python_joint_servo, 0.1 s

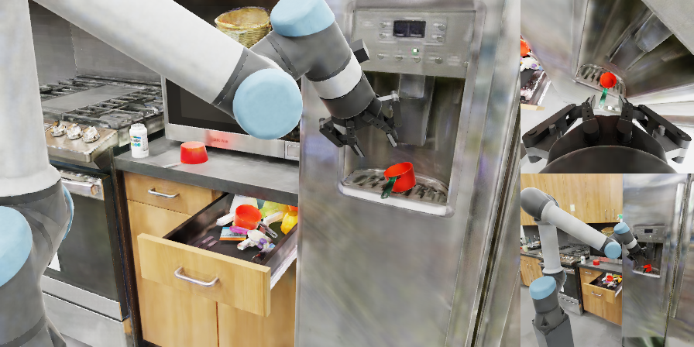R joints -231 -87 120 -159 -71 -66, 528 -303 250, 61 -22 -76, 23 -87 43, 48. Camera -221 -554 496, 78 51 -37, 55 -84 0
arm.servo_j([-4.024, -1.523, 2.090, -2.770, -1.234, -1.159])
arm.gripper.move(0.048)

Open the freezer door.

arm.servo_j([-4.025, -1.514, 2.085, -2.788, -1.245, -1.121])
